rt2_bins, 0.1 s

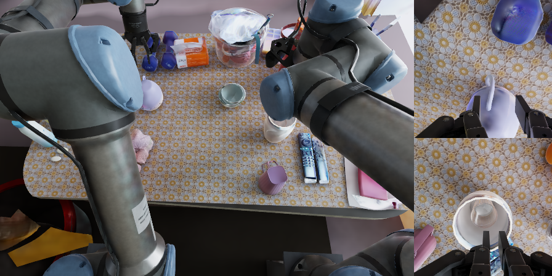R 466 -213 184, 3 -2 -100, 76 -65 4, 11. L 682 269 122, -29 6 -95, 30 -94 -16, 40. Camera 79 -8 753, 43 5 -90, 4 -100 -3

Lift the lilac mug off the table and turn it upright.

0 128 128 128 128 128 128 220 128 128 128 128 128 127 138
